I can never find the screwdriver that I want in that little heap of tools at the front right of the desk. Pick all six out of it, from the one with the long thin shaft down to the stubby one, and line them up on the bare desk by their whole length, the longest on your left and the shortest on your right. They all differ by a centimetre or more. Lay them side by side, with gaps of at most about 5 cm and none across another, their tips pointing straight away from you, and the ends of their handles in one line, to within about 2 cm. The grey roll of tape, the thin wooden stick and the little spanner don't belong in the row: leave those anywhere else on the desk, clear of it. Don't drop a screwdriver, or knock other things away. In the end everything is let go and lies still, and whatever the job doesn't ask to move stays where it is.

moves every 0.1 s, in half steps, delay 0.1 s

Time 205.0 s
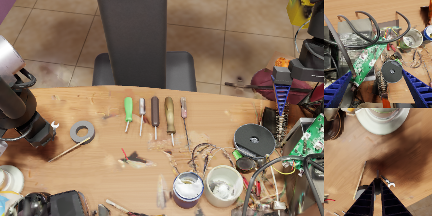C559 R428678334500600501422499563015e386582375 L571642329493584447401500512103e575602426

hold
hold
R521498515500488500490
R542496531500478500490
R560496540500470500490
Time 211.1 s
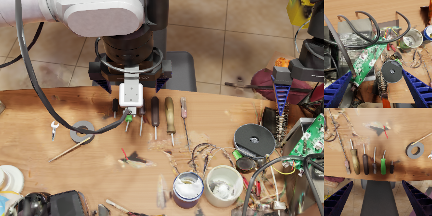C559 R483654353499600500400499496102e420583355 L571642329493584447401500512103e575602426

hold
hold
hold
hold
hold
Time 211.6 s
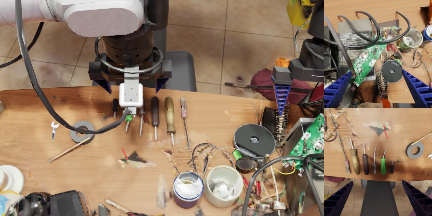C559 R483654353499600500400499496102e420583355 L571642329493584447401500512103e575602426

done
